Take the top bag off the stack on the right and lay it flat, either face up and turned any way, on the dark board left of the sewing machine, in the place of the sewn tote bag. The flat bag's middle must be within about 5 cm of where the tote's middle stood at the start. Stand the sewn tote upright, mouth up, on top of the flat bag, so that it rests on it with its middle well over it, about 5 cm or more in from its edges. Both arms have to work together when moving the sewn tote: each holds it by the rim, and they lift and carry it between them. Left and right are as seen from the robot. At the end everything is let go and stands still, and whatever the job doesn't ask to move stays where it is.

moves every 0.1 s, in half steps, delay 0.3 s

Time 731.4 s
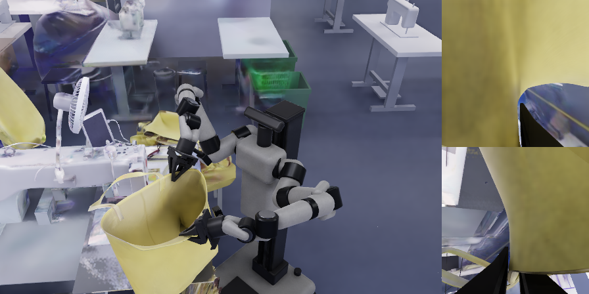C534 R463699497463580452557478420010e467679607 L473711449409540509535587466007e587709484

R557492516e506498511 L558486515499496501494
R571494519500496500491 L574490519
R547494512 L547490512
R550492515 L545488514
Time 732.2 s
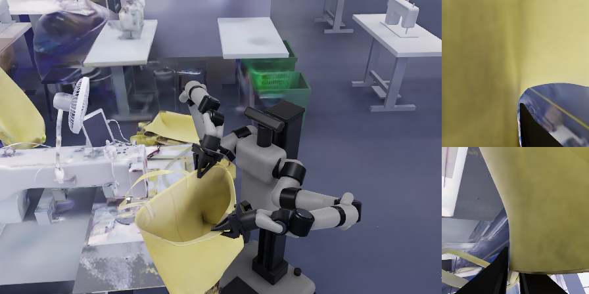C534 R484699501465580451559478422010e471677610 L496711454409540506537587468007e606725488

R547496518500504500491 L537496514
R552494521 L540494517
R540492517 L531496514499502501494
R533496512e524482510 L524498510
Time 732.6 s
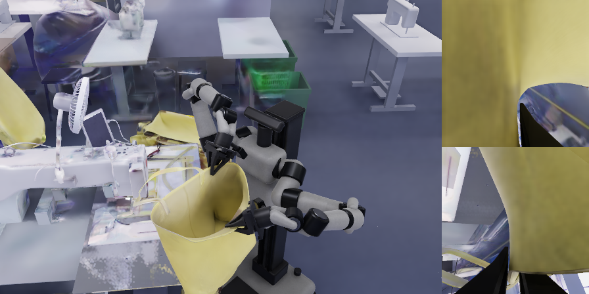C534 R493698504465580451558478422010e474675611 L505710457409540506536587467007e610733491

R521496510e523484508 L513498507
R521494507 L511496506
R518496507500500500491 L513498507
R521496507 L514498506500502500494
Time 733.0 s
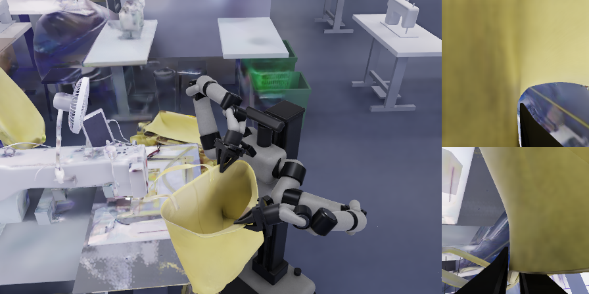C534 R499698507464579451558478421010e478672612 L510710459408539507535587466007e612737493

R523496508 L514498506
R523496508500502500491 L514498506
R523494508 L514496506
R517494506 L509496506
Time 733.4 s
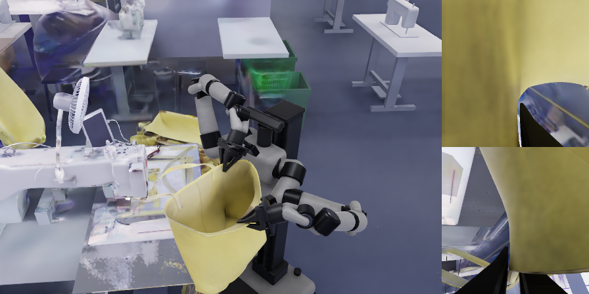C534 R501698508464580451557478421010e479671613 L512710459409540507535587466007e613738494

R510494504 L503498503
R507496504e511492506
R507496504e511492506
R507496501
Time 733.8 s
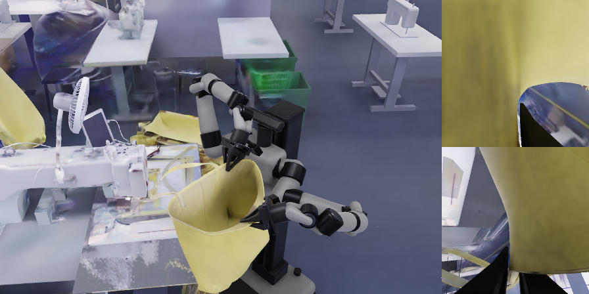C534 R504698508463580452557478421010e481670613 L514710460408539508535587466007e614739495

R504496501
R504494501
R504496501
R504498501
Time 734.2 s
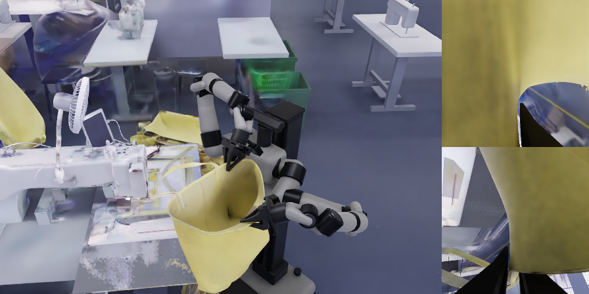C534 R504698508463579452556478420010e482670614 L514709460408539508534587466007e613739495

R503498503
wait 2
B497500495
B493500489
B489500484
B486499482
B485498481
B485498482
B485498482
B485498482
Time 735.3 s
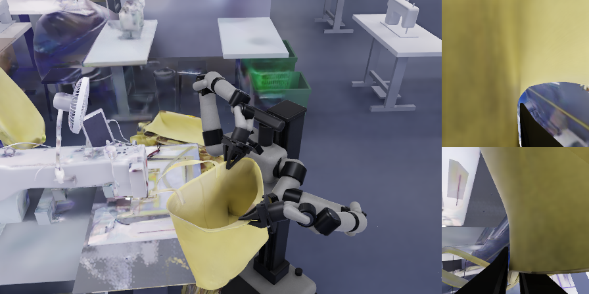C534 R504698512461579453554478419010e485670618 L512709463409539511533587465007e613739495

B485498482
B485498481
B484498481
B484498481
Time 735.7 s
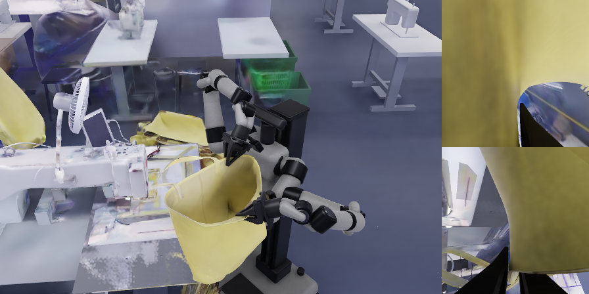C534 R504698517460579455551478417010e489670623 L510709468409539514532587463007e612739495

B484498482
B485497482
B485497482
B485497482
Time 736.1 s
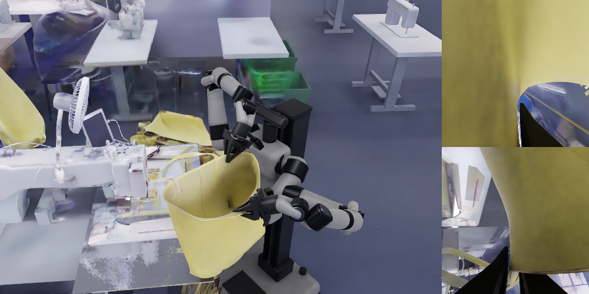C534 R504698521458579456547478415010e493670628 L508709472410539518530587462007e611739496

B485498481
B484498481
B484498482
B484498482
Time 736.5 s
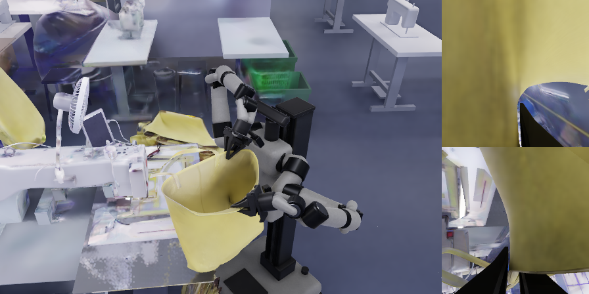C534 R504698527456580458544478413010e498670634 L507709478411539522529587461007e610739497

B485498482
B485498482
B485498481
B485497481
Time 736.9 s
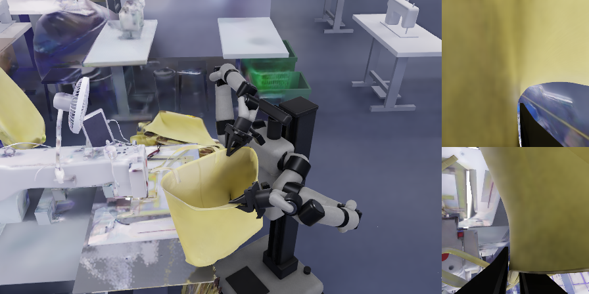C534 R505698531455580460541478411010e502670638 L506709482411539524528587460007e610739497

B484497481
B484497481
B484498482
B485498482
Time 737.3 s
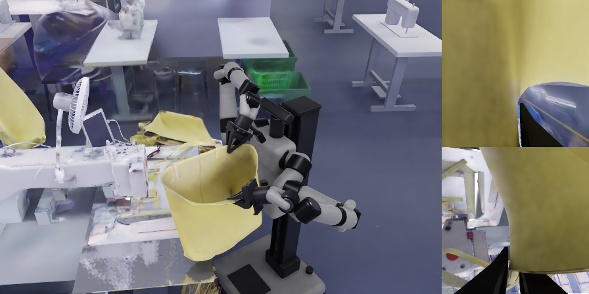C534 R505698536453580462537478410010e507670644 L504709487412539528526587459007e609739498

B485498482
B485498482
B485498481
B485497481
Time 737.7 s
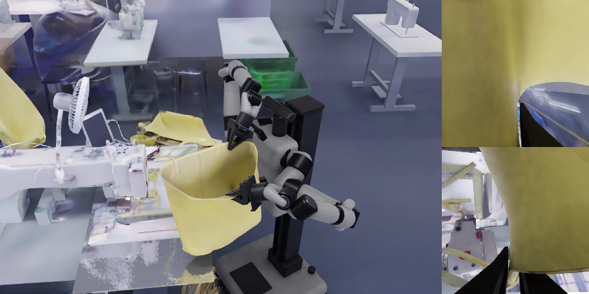C534 R506698541452580463534478408010e512670648 L503709491413539531524587458007e608739499

B485497481
B485497482
B485498482
B485498482
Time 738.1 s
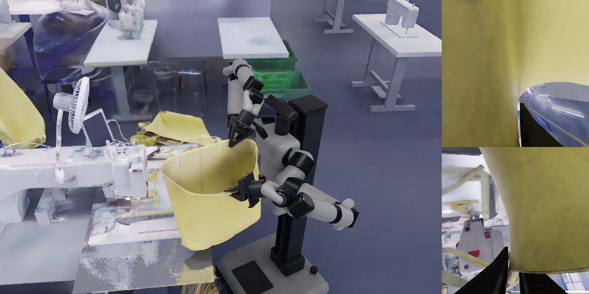C534 R507698545451580465530478407010e517670652 L502709496415539535523587457007e607739500

B485498482
B485497482
B484497481
B484497481
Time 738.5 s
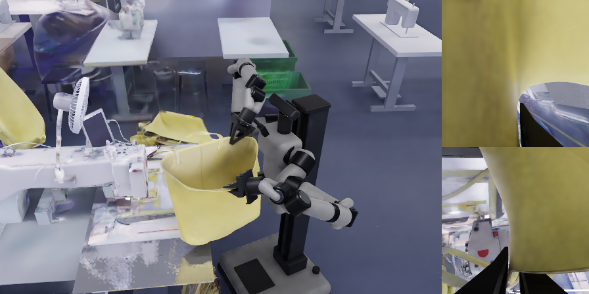C534 R508698550449580467527478406010e522670656 L501709501416539538521587456007e607739501

B484498481
B485498482
B485498482
B485497482
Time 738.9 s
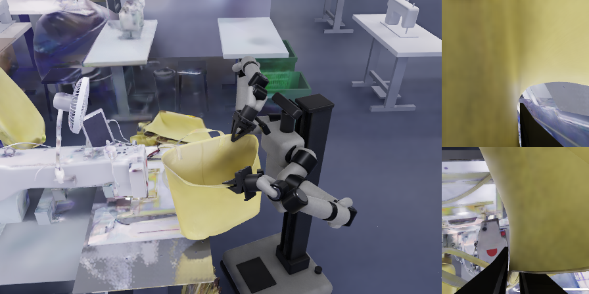C534 R509698555448580469523478405010e528670660 L501709506418539541519587455007e606739501

B485497482
B485497481
B485497481
B485498481
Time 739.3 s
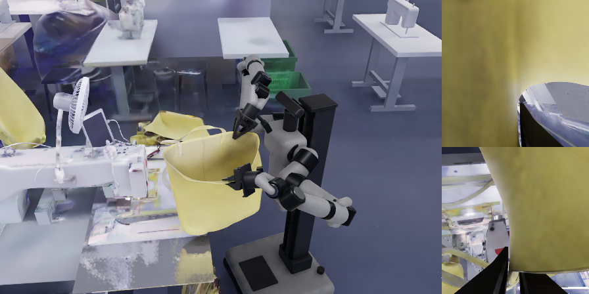C534 R511698559447580471519478404010e533670664 L501709511419539544518587455007e606739502

B485498482
B485498482
B485497482
B485497481
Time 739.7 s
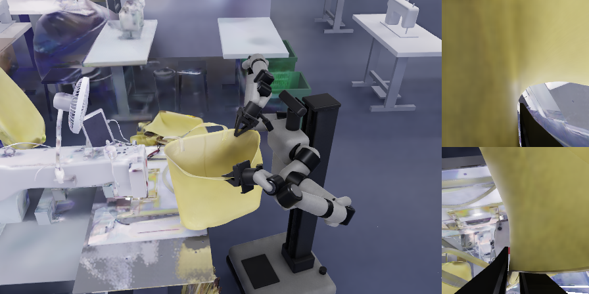C534 R513698563446580473516478404010e539670668 L500709516421539547516587454007e605739503

B485497481
B485497481
B485497482
B485497482
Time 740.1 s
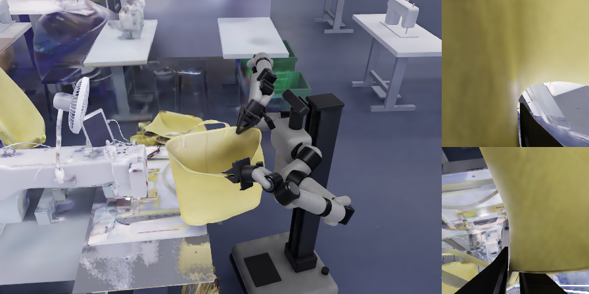C534 R515698568445580475512478403010e545670671 L500709521423539550514587454007e605739504

B485498482
B489498487
B493498493
hold
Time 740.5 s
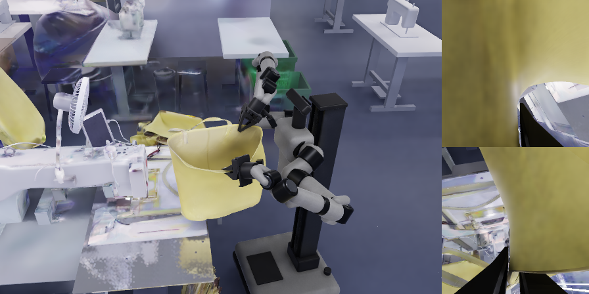C534 R517698572444580477508478403010e550670674 L501709525425539553512587453007e604739505

hold
hold
hold
R485498519500496502491 L490498518
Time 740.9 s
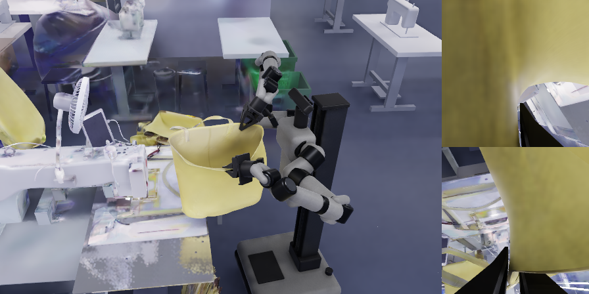C534 R518698574444580478507478403010e552671676 L501709527426539554512587453007e604739505

R468500540 L476500540500496500494
R458500554500494500491 L469500554500494500494
R453502559500494498491 L466502558500494500494
R456502557498494500491 L468500556
R456504557498494500491 L468500556498496501494
R453502559498494500491 L468500558500494502494
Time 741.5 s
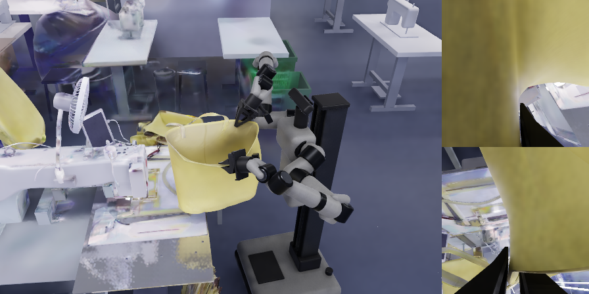C534 R511698583443579477512480403010e550676683 L496710536423539551514588455007e604738505

R453502561498494500491 L467502560500494502494
R471504536 L481500537
R471502536499496498491 L479500536498498501494
R460500548498496500491e497526528 L472498549500496502494
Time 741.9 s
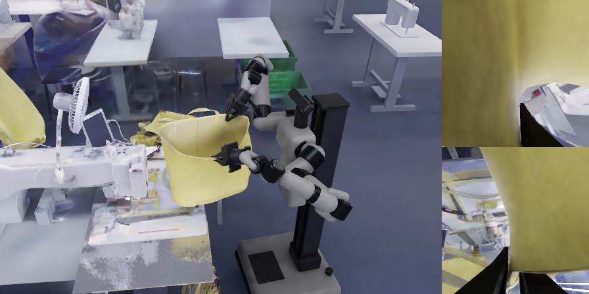C534 R502698595444579474516480403010e546684692 L489710547421538548516588455007e602735505

R453504561498494500491e497536532 L465500560498496500494
R473500535 L481498537
R473496535498496501491 L481494535498498501494
R462498549500494500491 L474498549500496502494
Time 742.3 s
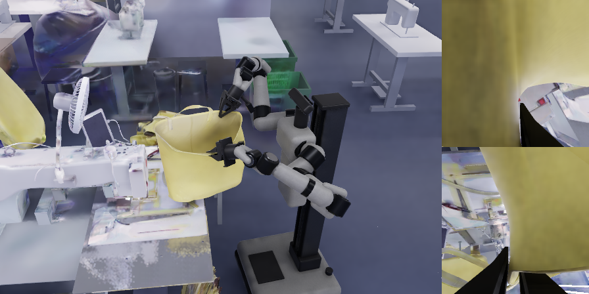C534 R495700605446579472520479404010e545691698 L484711556420539545517588455007e599729505

R453504561499494498491 L465504560500494500494
R471504536 L481502539
R471502534498498500491 L481500537498498501494
R462500547498496501491 L472500549500496502494
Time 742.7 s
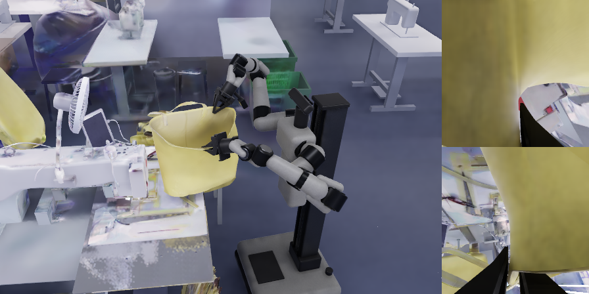C534 R488700613446579470523480405010e544695701 L479712564418538542518588456007e595723505

R453506561498494500491 L465504560498494500494e451460515
R471506536 L479504536e467484511
R469508534499498498491 L479508536500498498494
R458510546499496498491 L473510547500496498494
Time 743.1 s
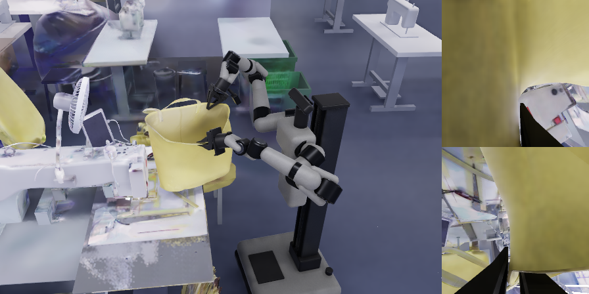C534 R482699622446578468527480406010e544699703 L474711573415537539518588456007e589716506

R460508546 L471508546
R467510537498496500491 L476506540498498500494
R467506537 L477502538500496502494
R467512537498496500491 L477508538e459484519
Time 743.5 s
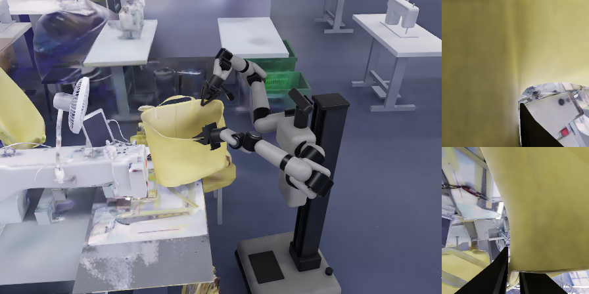C534 R475701631448579467530480407010e543703704 L469713582415537536520588457007e580710510

R469514534 L478510534500498500494e461492518
R479512520 L485508521
R483518512499500498491 L489514514
R483520510 L488516509
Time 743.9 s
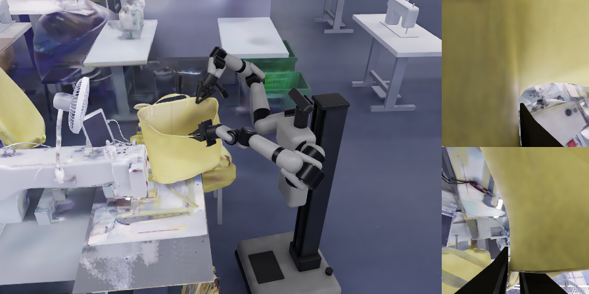C534 R470702637448578465533480408010e542705705 L465714588414537534521588457007e574706513

R483520510 L487518511
R488516507 L491512510500500500494
R491514504 L494510507
R491514502 L493510503
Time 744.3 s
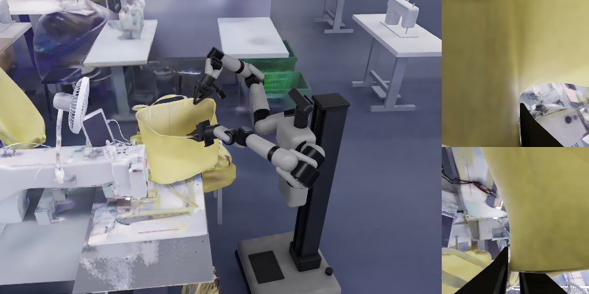C534 R468705639449578464533480408010e541706705 L463717590414537534521588457007e571706514

R490516500 L493514503
R492520500 L495518503
R494518501 L496514501
R494512501 L498508501
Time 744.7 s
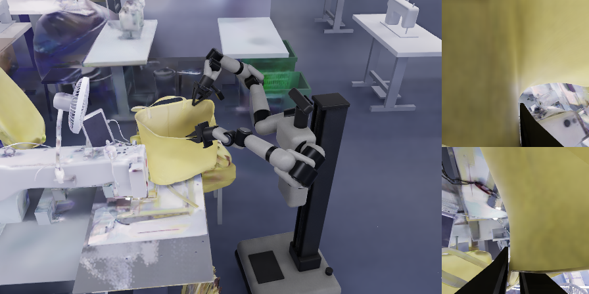C534 R466707639448578464533480408010e541707705 L462718590413537533521588458007e570706515

R494506499
R496504499
R496504501
R496504501
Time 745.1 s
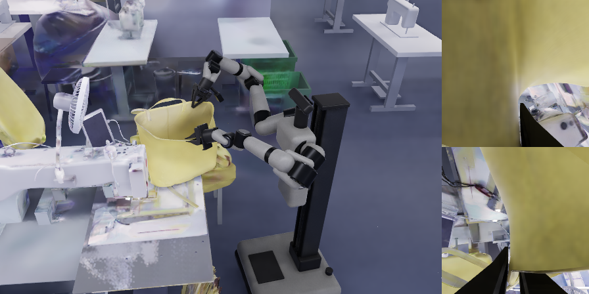C534 R466709639449578464533480408010e541708705 L462720590413537533522588458007e569706515

R496504501
hold
hold
hold
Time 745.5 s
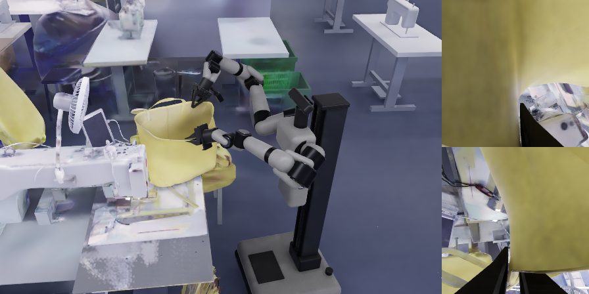C534 R466709639448578464533480408010e541708705 L462720590413537533521588458007e569706515

R498500500500500500540 L500498500500500500540
R498500500500500500540 L500498502500500500540
R498500501500500500540 L500498502500500500540
R497500503500500498522 L500498500500500500524
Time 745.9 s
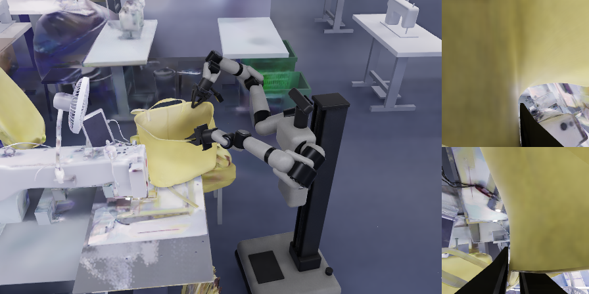C534 R466709639449578464534479408017e541708705 L462721590413537533521588458015e569706515

R497502503500500498509 L500496498500500500511
L500496498
hold
hold
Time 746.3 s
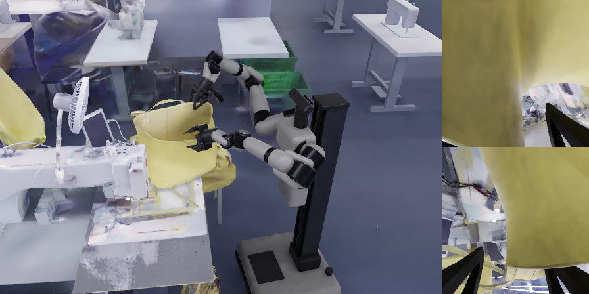C534 R466709639449578464534479408059e541708705 L462721591413537533521588457059e569707515

hold
R514480510 L523490491
R526458519 L545480484
R530444528499500504500 L558474471502498500500
R528442531494502507500 L558472462
R518464539489504504500 L553484449507494497500
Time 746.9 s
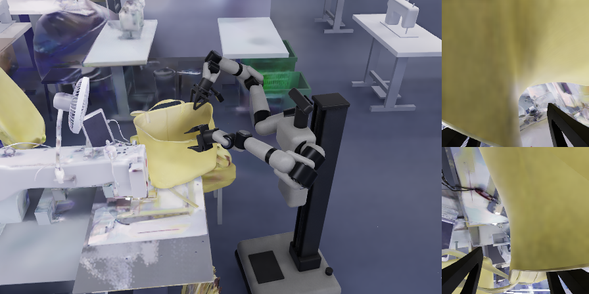C534 R468708641451580464533479408059e541708706 L465720589414538533521588457059e573708513

R510480544487504503500 L548490444507492496500
R506488555483504504500 L552494428509490496500e574576481
R504490561478504505500 L557498417512490495500e583590487
R500496568472506504500 L557510398514486491500
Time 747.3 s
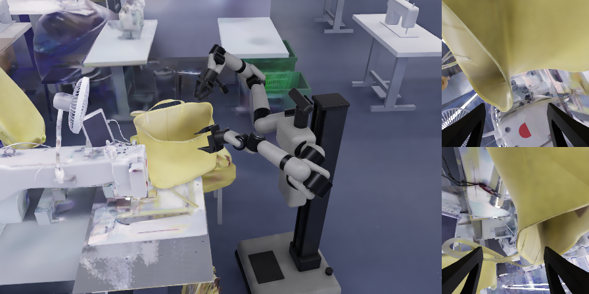C534 R472701648448576460532474409059e544711708 L476717580413537531524589460059e586717508

R498502569472508504500 L558514394514484491500
R497508573470508503500 L561506397514486495500
R498506571470506503500 L560508395516486493500
R495512575466508504500 L560512395516484493500
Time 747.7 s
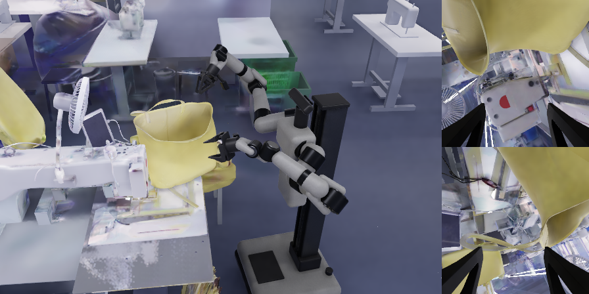C534 R472700660445567450529460413059e547721712 L487717562412539527530590469059e602733507

R493518574464508506500 L560508395514484495500
R493528574462508505500 L554514412512486495500
R491532572462510503500 L549518423512488495500
R491536564462510503500 L544522443509492496500e528550531
